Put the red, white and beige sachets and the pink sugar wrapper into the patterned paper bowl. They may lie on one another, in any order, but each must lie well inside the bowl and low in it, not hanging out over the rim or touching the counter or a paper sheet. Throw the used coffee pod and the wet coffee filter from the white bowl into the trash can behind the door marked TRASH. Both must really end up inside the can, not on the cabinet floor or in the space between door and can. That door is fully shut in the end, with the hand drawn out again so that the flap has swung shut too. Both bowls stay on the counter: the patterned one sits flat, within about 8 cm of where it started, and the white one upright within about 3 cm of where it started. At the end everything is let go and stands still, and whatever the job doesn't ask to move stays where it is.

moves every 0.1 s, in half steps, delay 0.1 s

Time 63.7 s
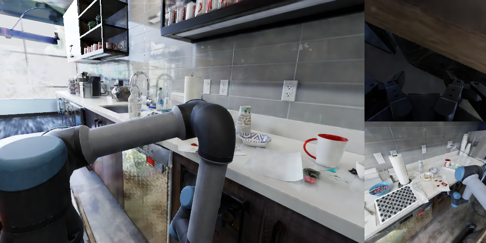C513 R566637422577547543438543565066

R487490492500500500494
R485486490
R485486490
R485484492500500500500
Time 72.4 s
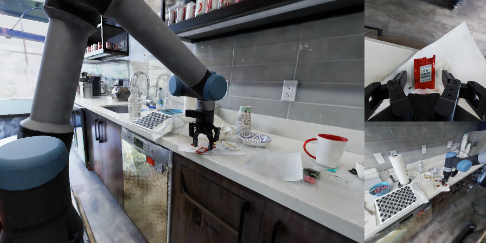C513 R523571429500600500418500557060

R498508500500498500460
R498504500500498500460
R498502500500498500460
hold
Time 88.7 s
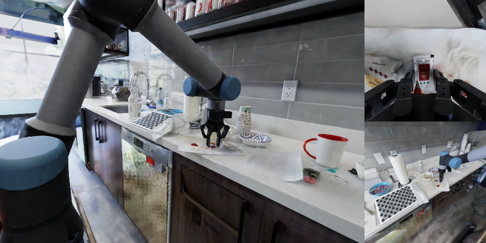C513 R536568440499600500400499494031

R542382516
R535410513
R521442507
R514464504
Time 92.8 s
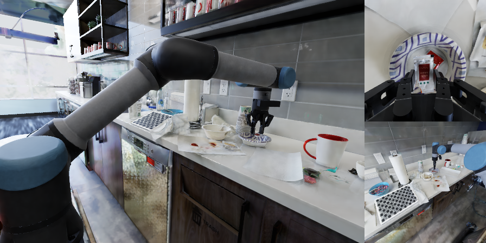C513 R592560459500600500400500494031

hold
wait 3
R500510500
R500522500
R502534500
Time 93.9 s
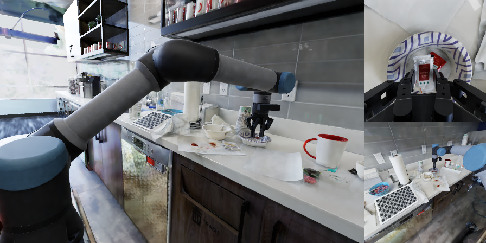C513 R593566459500600500400500494031

R500524498
R498516498500500500514
R498510498500500500514
R498508500500500500514
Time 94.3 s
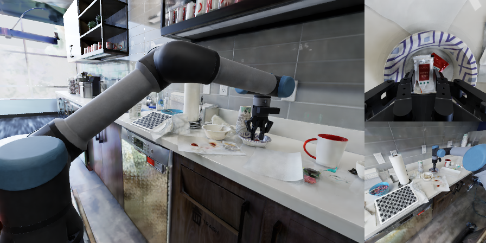C513 R593568459500600500400500494031

R498504500500500500514
R498502500500500500512
hold
hold
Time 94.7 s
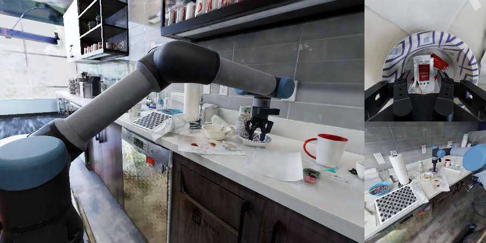C513 R592569458500600500400500494045

hold
R500496500
R502496500
R502496502
R502496500
R502476500
R500456500
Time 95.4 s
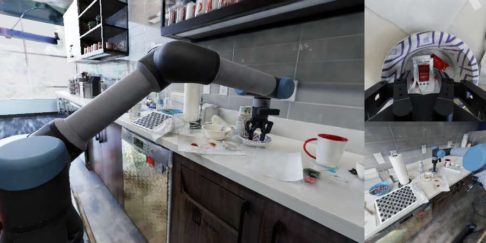C513 R592569458500600500400500494045

R503418478
R504388456
R503402458
R504426466
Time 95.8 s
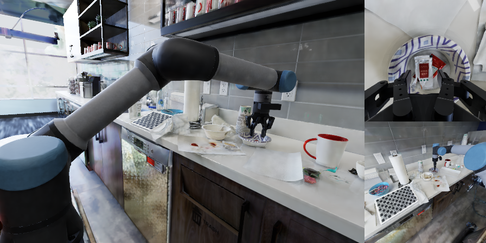C513 R593559456500600500400500494045

R503456480
R502476488
R501488494
R502492496
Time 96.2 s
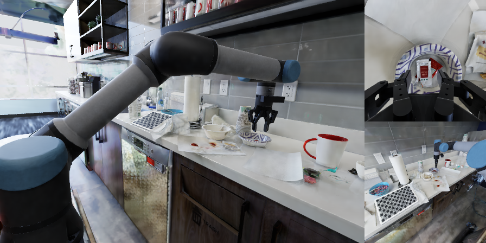C513 R593554453500600500400500494045

R502496498
hold
hold
hold
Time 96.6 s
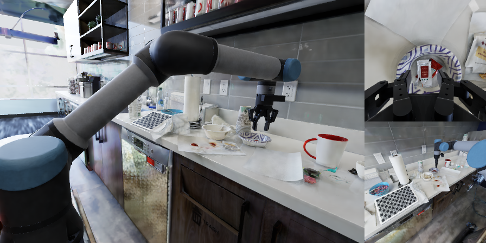C513 R593553453500600500400500494045

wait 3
R503502492500504500500
R514502468504510499500
R530502427508520499500
R544502381512532498500
R552502333519542496500
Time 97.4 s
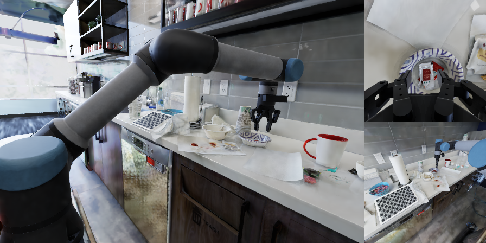C513 R595554448500600502400500499045

R554502289523554495500
R546502256527562493500
R531502304521550495500
R517504290523552493500
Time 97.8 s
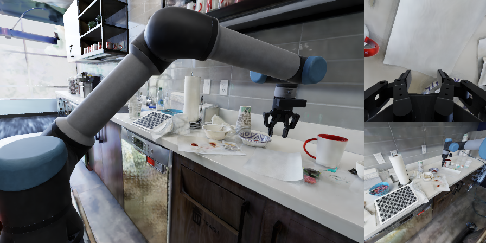C513 R602554423504599511402502521045

R500506280523554491500
R482508264526560489500
R467510258528562489500
R451510270526560489500
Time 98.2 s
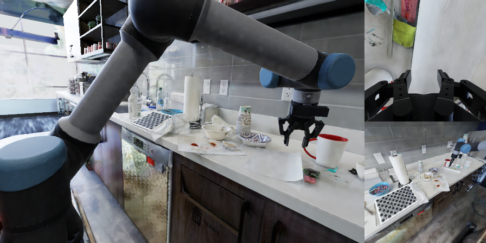C513 R603554396511598519410502543045

R444510297523554491500
R443510335519546490500
R453508381515534494500
R465506425511522495500
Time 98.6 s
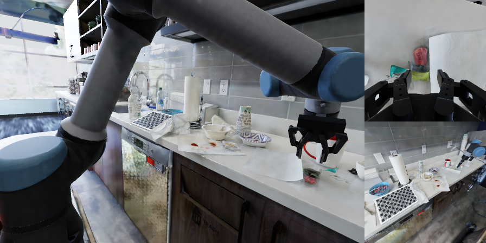C513 R597555373520595525421501561045

R479504459506514497500
R486504480504506499500
R493502491
R494502497
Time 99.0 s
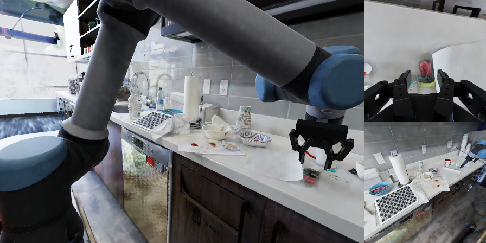C513 R595556367522594526424500565045

R496502499
hold
hold
hold
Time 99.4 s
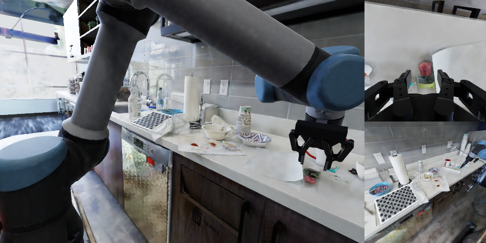C513 R594556367522594526424500566045

hold
hold
R504510502507504493460
R507522507516508484460
R509530509521510479460
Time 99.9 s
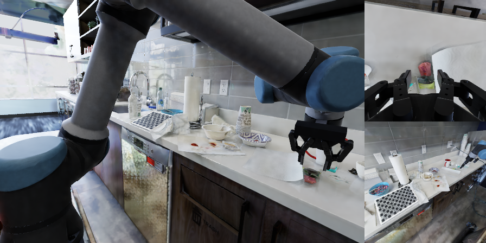C513 R594557368525592529425500566039

R509536511528512473490
R510540513530514472467
R508544513530514472482
R512544516523510479495
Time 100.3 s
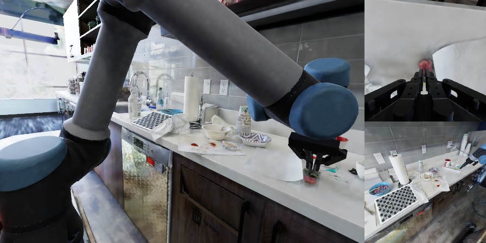C513 R596560369536586536428501570006

R514546516516506486495
R516546518509504493500
R518548518
R516542516
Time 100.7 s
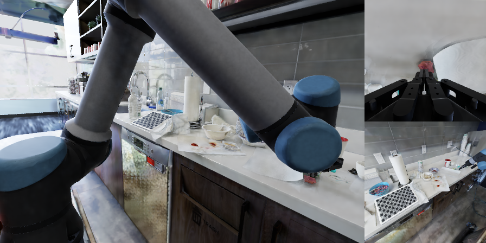C513 R597565371543581540430501572001

R512534514
R511528511
R509520507
R505516505
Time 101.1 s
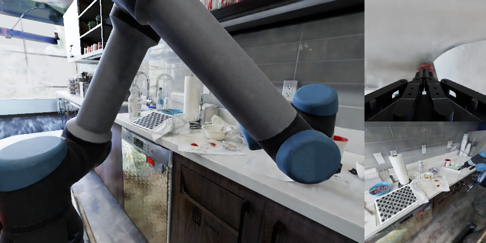C513 R599568372543581541431501572001

R502512498
R499512492
R496510485
R493510477
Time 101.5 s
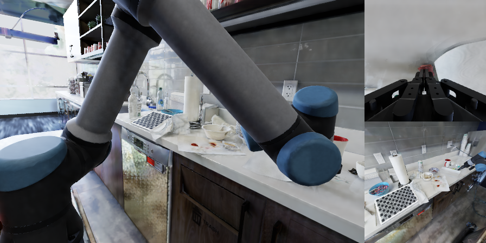C513 R599568372543580541431501572001

R496510469
R498510466
R501510464
R502510466
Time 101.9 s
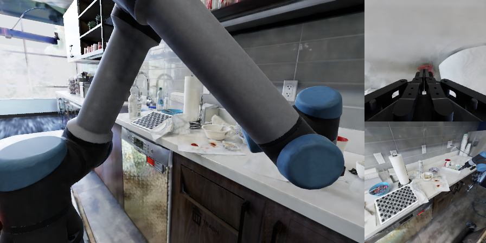C513 R599568368543580541430501572001

R501510474
R500510482
R500496488
R499482492
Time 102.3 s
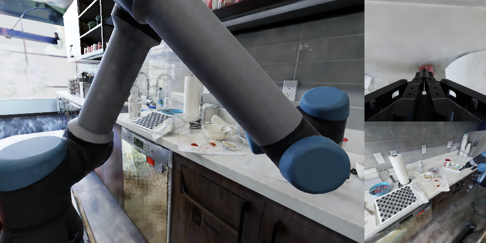C513 R599568366543580541431501572001

R499462494488500515540
R499444494477500525540
R499430496467500534540
R499422496460500541540
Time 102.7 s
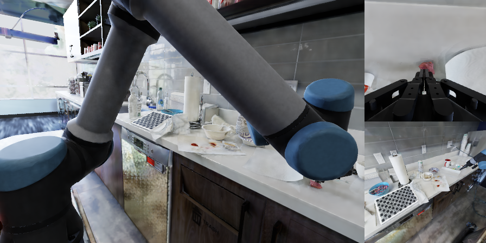C513 R599564365538585536431500572014

R498436498468500532531
R498454500477500523517
R498470500486500512500
R500484500493500507500
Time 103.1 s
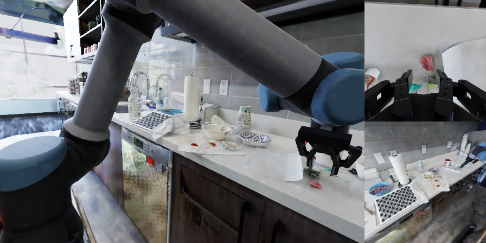C513 R599557365525594525431500572044

R500490500
R502494502
R502496502
hold
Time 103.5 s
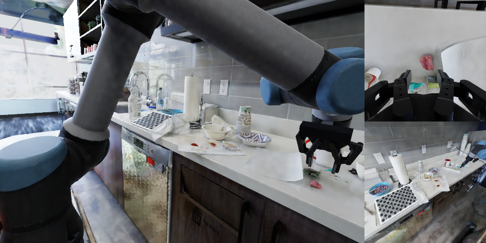C513 R599556365524594523431500572045

hold
hold
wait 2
R505508509507490493500
R508514517514480488500
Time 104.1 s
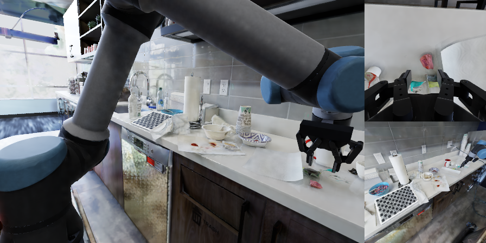C513 R599556365525594524431500572045

R513520524520470482500
R514526528525464479500
R511536524520472484500
R506544515513480490500
